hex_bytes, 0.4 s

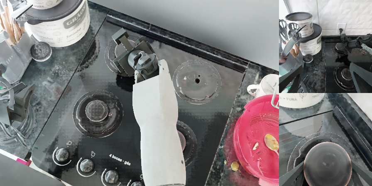R -39 979 545, -34 69 64, 78 -18 60, 79. L -290 711 319, 38 37 85, 91 0 -41, 89. Camera 1013, 0 93 38, 100 0 0

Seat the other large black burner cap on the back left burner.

80F8238179077E98E74CA800800800800800800033
